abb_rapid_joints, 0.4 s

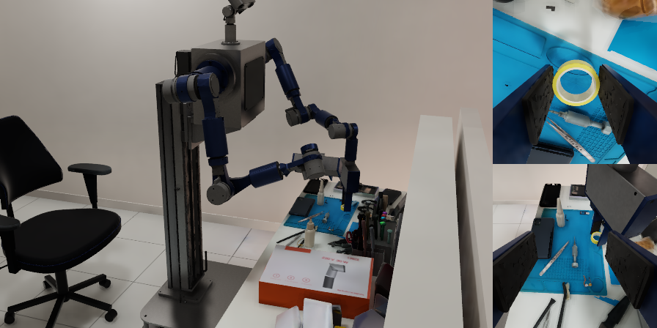R joints -79 81 83 -103 65 96 -67, 419 -63 220, 0 82 -58, 100 1 0, 59. L joints -121 -110 143 -55 -14 90 -74, 495 79 51, -1 0 -100, 34 -94 0, 36. Torso joints 646. Base. Camera 706 -1739 876, -30 89 -34, 95 32 0
T_ROB_R: MoveAbsJ [-79.3,80.7,83.5,-102.9,65.5,95.8,-67.0], vmax, fine, tool0;
T_ROB_R: g_MoveTo 58.9;
T_ROB_L: MoveAbsJ [-121.1,-110.1,143.0,-55.1,-14.2,89.6,-74.0], vmax, fine, tool0;
T_ROB_L: g_MoveTo 36.0;
Set_torso [645.9];
Set_base [0.0,0.0,0.0];

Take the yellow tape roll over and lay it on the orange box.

T_ROB_R: g_MoveTo 58.2;
T_ROB_L: MoveAbsJ [-121.3,-109.5,143.4,-57.4,-14.5,91.1,-74.6], vmax, fine, tool0;
T_ROB_L: g_MoveTo 29.5;
Set_base [-0.1,0.2,0.0];
